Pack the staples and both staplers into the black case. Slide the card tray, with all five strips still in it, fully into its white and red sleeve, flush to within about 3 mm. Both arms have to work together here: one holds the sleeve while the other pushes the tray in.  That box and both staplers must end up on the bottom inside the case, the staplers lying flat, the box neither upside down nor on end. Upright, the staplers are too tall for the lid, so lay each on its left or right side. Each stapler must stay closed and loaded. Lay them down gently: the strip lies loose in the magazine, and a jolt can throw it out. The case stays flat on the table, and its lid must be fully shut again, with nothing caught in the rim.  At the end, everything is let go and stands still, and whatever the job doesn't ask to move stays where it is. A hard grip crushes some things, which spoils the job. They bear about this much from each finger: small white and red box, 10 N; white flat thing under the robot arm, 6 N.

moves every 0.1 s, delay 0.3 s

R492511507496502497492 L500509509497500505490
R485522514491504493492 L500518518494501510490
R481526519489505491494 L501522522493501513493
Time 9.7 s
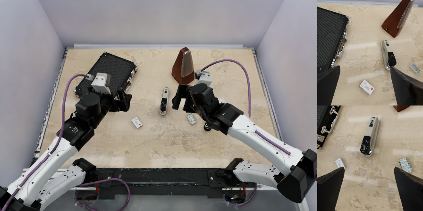C561 R523687362472556578594533510087 L459678364532528590594477474087

R478523522489506491491 L500520527493502515489
R479517523491508492491 L500511528496502515489
R481512523493508492494 L499498528499502513492
R481517523492509491491 L499502530498502514489
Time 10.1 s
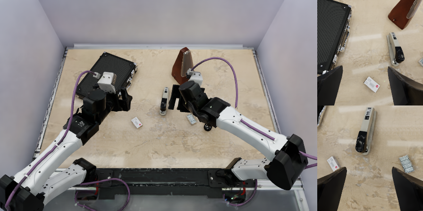C561 R518699365479569569597525505077 L460691368528543585596485476075

R483521521490509489492 L498506531497502515490
R484519520491509490494 L497507529497502515492
R484522520490508489491 L496510530496502516489
R485524518489508488492 L495510531496502516489
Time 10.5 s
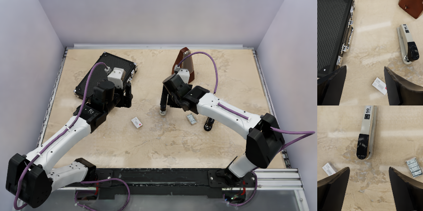C561 R510706372489578562599517497063 L461696376525552582596496474058

R487521517490508488494 L494508530496501515493
R494513510494506490500 L493512532495501517489
R503504501497505493500 L493515534494501520489
R508495497500503495500 L493510530496500517492
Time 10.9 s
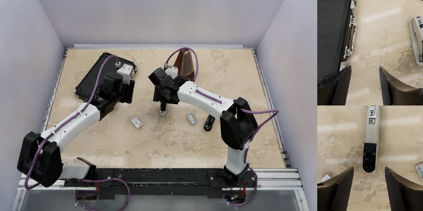C561 R503715380499585552599507490055 L461704384519562576595507470048

R505490500502503497500 L492512529495500517489
R503489503503502498500 L491510525496500516489
R502489503503502498500 L492508528496501516492
R501490504503502498500 L492504521498500512500
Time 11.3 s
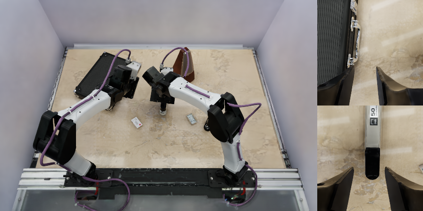C561 R503719379504588547599502488055 L461711391510571570592519467035

R501493502503501499500 L491502517498500511490
R502498501 L491499515498500510489
R502501500 L493498518499500510492
R502501499 L494500517499499509500
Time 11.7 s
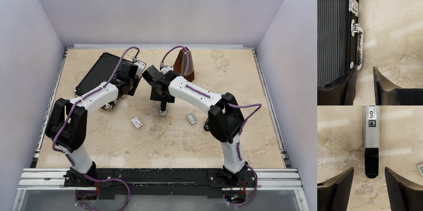C561 R503716380506587549599501486055 L461717396503575566589528464024

L493500513498499508500
R501501499 L493499512499499507500
L494497513499500507500
L494497513499500507500
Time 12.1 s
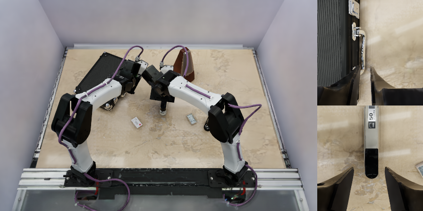C561 R503716380507586550599500486055 L461719400498577563587532463017

L494496512500499506500
R499498501 L494495509500499505500
R498497501 L493493507501499504500
R499497501 L494491507501499503500
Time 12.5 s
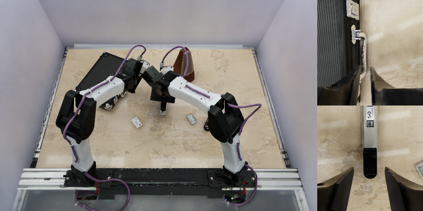C561 R504717380508587549599499486055 L461721402496579562585535461017

R499496501 L495491507502499503500
R499497501 L495491507502499503500
L495492506502499502500
L496496504
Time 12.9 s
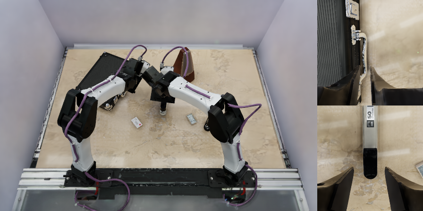C561 R504716380507587550599500486055 L460721402495579561585536461017

L496499502
hold
hold
hold
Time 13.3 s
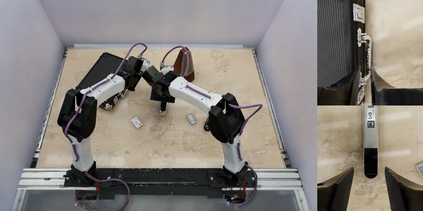C561 R503716380507586550599500486055 L459719404493578563584538462017

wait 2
L498508502
L495516503
L493524505500501500500
L492530504
L494527500
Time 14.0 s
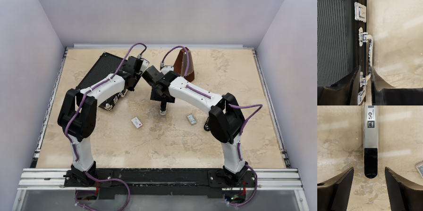C561 R503716380507586550599500486055 L458720404492578562584539463017

L498525498
L499522499
L499522499
L498520497
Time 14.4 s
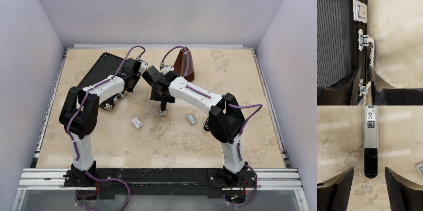C561 R503716380507586550599500486055 L457726406492578562584539462017

L498519496
L498517496
L498518496
L498519495
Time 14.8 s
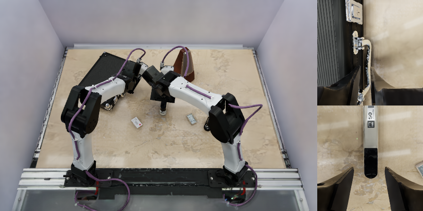C561 R503716380507586550599500486055 L457729406492578563584539462017

L498520495
L498517495
L498513496
L498510495
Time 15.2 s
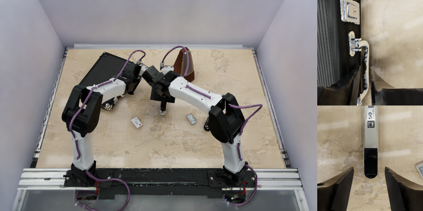C561 R503716380507586550599500486055 L457732406493577563584539462017

L498509495
L498509495
L498509495
L498507495
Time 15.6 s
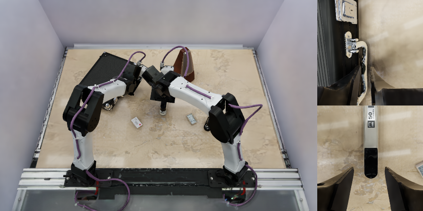C561 R503716380506586550599501486055 L457733406493578563584539462017

L499504498
L500503498
L499503497
L499503497
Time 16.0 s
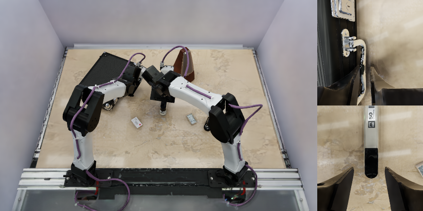C561 R503716380506586550599501486055 L457735406493577563584539462017

L499503497
L499503497
L499503497
L499503497
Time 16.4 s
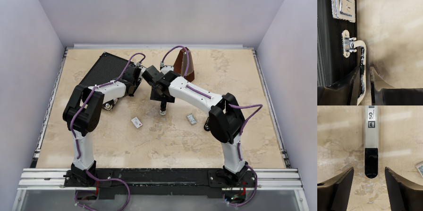C561 R503716380506586550599501486055 L457735406493577563584539462016

L499503497
L499503497
L503500495498501499500
L507497493498501498500
L511496492496501495500
L514496490495501493500
L517496488493501489500
L520496487491501484500
L522496486489502481500
L522497487488502479500
L520497488489502480500
L518499489489503481500
L516499490491503485500
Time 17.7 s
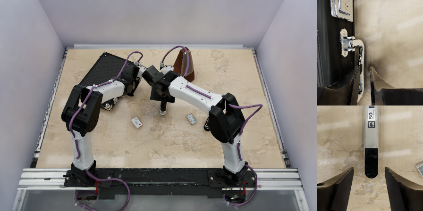C561 R503716380506586550599501486055 L458735405500580560588529462016

L513500492492503489500
L510500493494503492500
L509499493494502494500
L509499493495502495500
